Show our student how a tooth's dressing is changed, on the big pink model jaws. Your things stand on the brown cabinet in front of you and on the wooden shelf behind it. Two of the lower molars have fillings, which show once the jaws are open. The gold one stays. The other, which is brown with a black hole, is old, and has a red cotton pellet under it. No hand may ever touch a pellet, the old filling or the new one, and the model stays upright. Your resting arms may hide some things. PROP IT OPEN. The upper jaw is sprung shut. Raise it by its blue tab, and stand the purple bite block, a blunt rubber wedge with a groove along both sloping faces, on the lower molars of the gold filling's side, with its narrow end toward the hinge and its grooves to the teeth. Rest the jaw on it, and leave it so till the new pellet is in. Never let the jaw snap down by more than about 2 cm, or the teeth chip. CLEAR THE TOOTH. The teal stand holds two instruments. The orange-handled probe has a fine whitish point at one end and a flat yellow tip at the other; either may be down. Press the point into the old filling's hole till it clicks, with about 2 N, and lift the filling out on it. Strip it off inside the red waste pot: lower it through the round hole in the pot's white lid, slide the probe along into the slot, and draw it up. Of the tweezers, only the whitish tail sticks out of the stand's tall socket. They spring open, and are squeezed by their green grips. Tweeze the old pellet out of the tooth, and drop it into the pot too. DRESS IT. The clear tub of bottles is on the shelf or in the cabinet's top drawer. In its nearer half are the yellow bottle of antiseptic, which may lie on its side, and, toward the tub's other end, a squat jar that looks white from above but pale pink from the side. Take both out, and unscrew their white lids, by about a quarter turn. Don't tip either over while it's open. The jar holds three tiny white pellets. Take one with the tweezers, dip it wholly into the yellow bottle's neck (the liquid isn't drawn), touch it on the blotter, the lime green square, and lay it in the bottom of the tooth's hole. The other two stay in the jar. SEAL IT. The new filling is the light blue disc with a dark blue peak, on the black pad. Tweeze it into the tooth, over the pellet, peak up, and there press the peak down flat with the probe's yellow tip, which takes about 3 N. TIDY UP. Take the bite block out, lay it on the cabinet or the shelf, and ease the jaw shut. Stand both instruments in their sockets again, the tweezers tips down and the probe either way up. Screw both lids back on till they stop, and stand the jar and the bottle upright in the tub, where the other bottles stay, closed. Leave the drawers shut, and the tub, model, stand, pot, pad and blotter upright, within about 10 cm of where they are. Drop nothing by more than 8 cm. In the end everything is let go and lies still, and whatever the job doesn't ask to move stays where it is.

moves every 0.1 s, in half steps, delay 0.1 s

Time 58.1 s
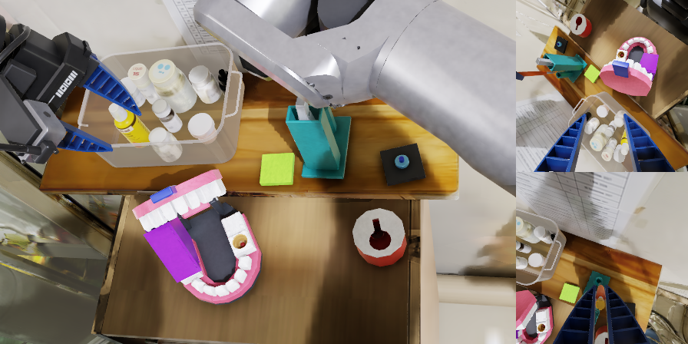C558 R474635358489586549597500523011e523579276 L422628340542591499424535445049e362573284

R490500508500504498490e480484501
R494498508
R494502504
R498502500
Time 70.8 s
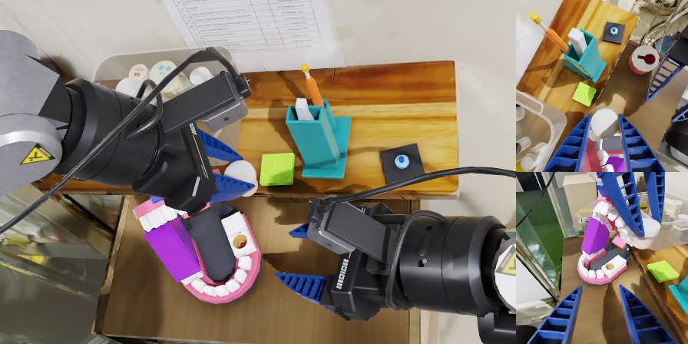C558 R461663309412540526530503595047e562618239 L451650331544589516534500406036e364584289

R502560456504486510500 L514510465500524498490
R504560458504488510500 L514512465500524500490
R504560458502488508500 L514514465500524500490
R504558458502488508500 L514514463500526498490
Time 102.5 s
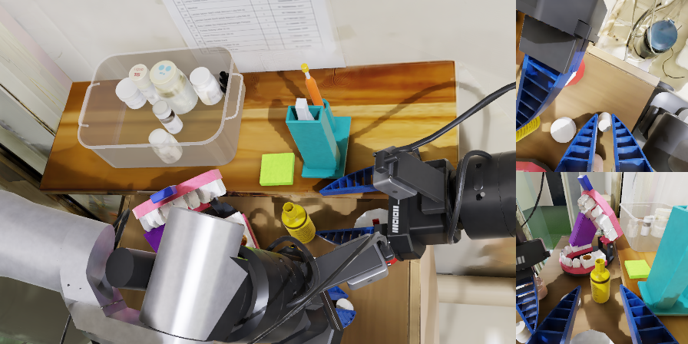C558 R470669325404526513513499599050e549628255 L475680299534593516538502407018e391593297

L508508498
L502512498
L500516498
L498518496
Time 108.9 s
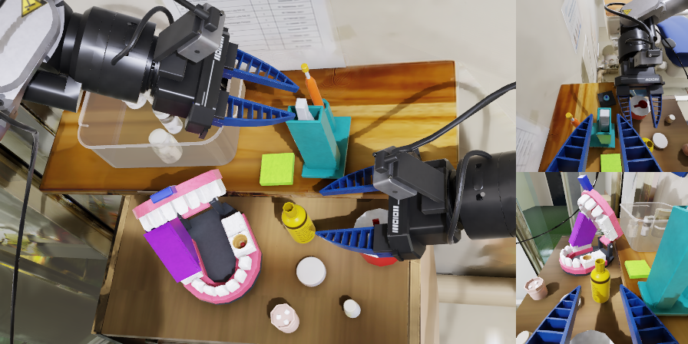C558 R470669325404526513513499599050e549628255 L469639347585552488486500401031e381606297

L512514497
L510514498
L510514498
L510514500
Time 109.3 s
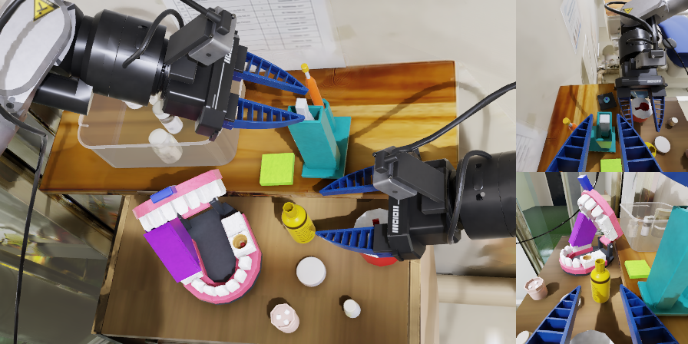C558 R470669325404526513513499599050e549628255 L471641346585552488486500401031e382607297

L506510500
L500506500
L498504500
L498506502
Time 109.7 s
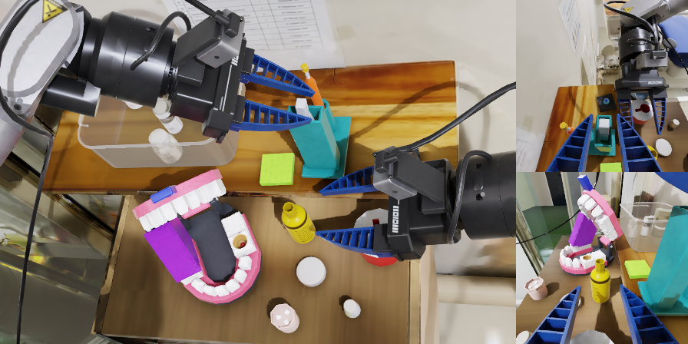C558 R470669325404526513513499599050e549628255 L472642346585552488486500401031e383607297

L496506502
L498506500
hold
hold
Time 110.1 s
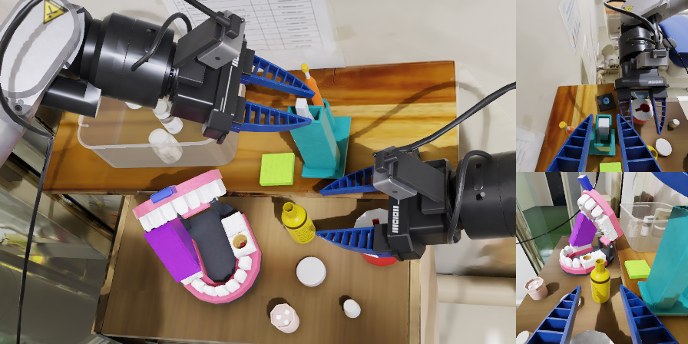C558 R470669325404526513513499599050e549628254 L472642346584552488486499401031e383607297

R488490499496514500488 L498500502500500500469
R478478497492528500488 L498500502500500500469
R475476489492524500493 L500470500500500500483
R477480489492520500500 L502440498500500500488
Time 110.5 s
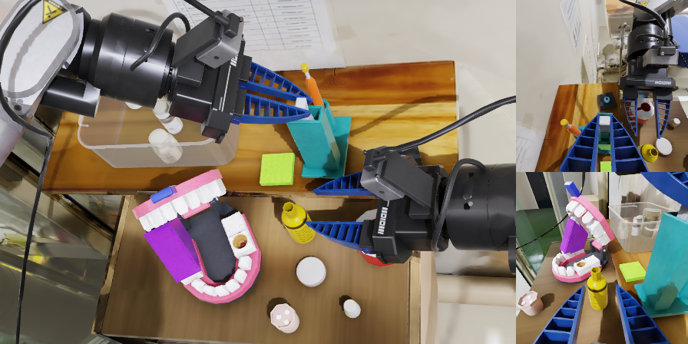C558 R468666326407526525526503596039e554626249 L472642346584553488487499401013e383606297

R482486493494520500500 L502424500502502498488
R482488493494520500500 L502422500502502498488
R482486497492520500500 L502422500
R482486497494520500500 L502422500
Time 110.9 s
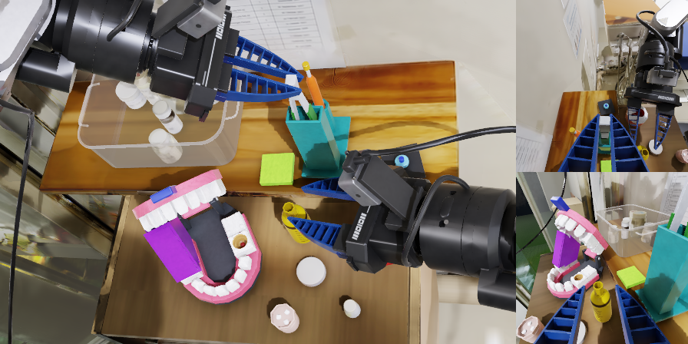C558 R464663326412527538542508590038e559622244 L472629346584553488486499401013e384600297

R482484499494520500500 L502422500
R482484499494520500500 L504422500
R482482501496518498500 L506424500
R478480503492522498500 L498446506500494502490
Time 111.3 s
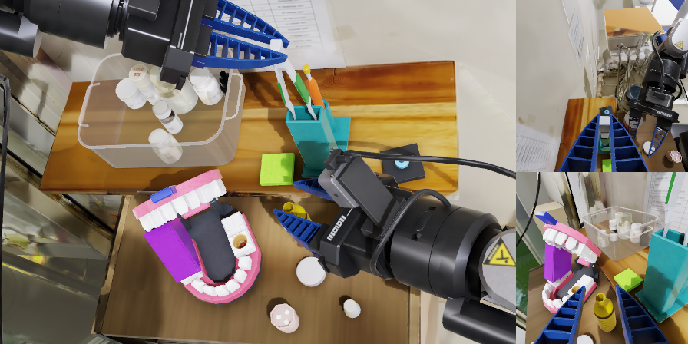C558 R461660327419529551556513581038e561613245 L472614346584553488487499401013e387592297

R476474507492528498500 L491464512498486504490
R474466507492528498500 L475500515496474508490
R474462507492528498500 L467524514497468512490
R475446511494526498500e452414546 L458524502495468514490
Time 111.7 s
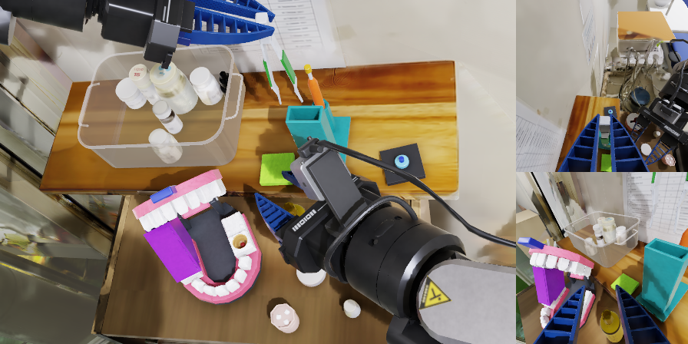C558 R458654330433533566573520565038e557596254 L469609349583556499502496400013e382588296

R473434513492526498500e450418539 L462504494495468514490e433466473
R481452511498514498500 L476494495498482508490e461470480
R480448507500510498500 L480502491500486508490
R493446514496516500500 L480510491496480508490
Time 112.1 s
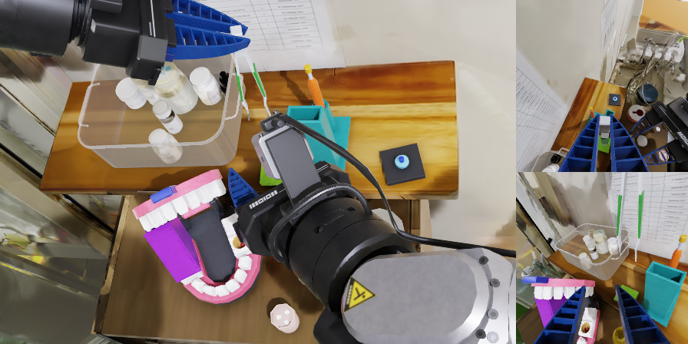C558 R455645332445538574583523550038e549583260 L462611348577563513521494402013e370584292

R483436515500512500500 L478508491498482508490
R489454513500510500500 L484504493500488506490
R490472504e494494502 L486510491500488506490
R496490500e504508502 L488516491498488504490
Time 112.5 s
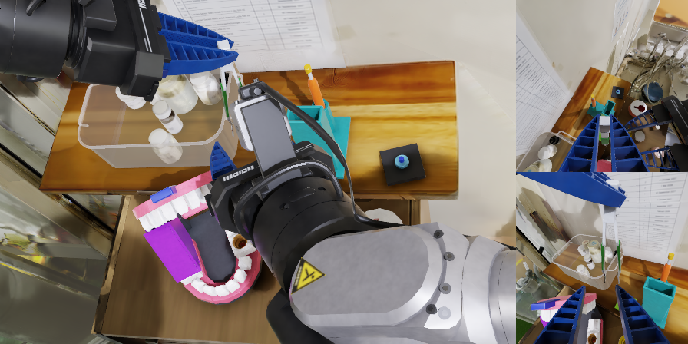C558 R453635335452539578588523542038e545575262 L458614346571567521533493406013e364581288

L488518491498490504490
L490514493500492504490
L492510492500494504490
L492508494500494502490
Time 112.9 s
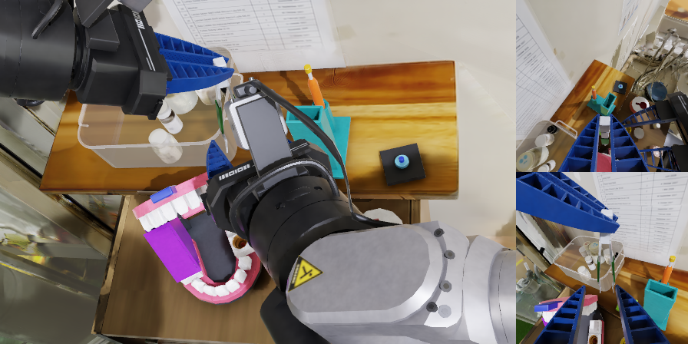C558 R453635335452539578587523542038e545576262 L456617344567570525540493409013e361580286

L494508496500494502490
L494510496500494502490
L494506496500496502490
L496502498
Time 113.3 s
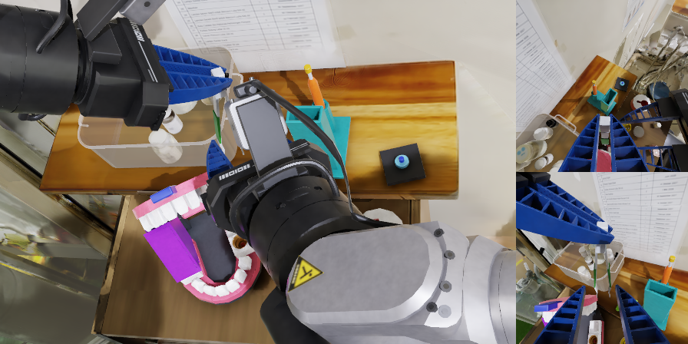C558 R453635335452539579588523542038e545576262 L455620343565571527544494411013e359579285

hold
hold
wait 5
R491506512
R483512523502502498500
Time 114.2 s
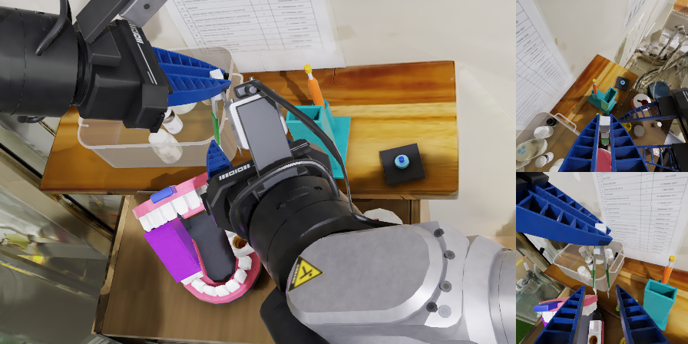C558 R453635335452539579588523542038e545576262 L455620343565571528545494411013e359579285

R483512523
R489506513502502500500
R493504512
R491506512
